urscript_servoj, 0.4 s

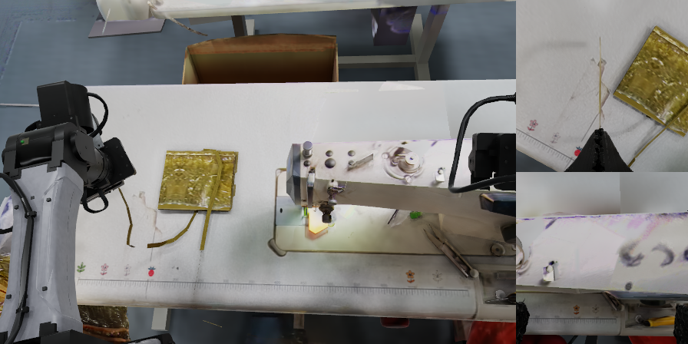R joints -14 77 99 -85 -6 -11, 272 -278 314, 45 -1 -89, -3 -100 -1, 94. L joints 14 82 79 -68 -5 -17, 299 320 204, 29 15 -94, 51 -86 2, 1. Camera 0 -6 864, 42 10 -90, 5 -99 -9
servoj([-0.2387, 1.3518, 1.7299, -1.4856, -0.0961, -0.1935]) # right
rq_move(0) # right
servoj([0.2422, 1.4366, 1.3785, -1.1825, -0.0788, -0.2933]) # left
rq_move(251) # left

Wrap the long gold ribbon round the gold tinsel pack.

servoj([0.0193, 1.6057, 1.6475, -1.1833, -0.0561, -0.1260]) # left
rq_move(255) # left
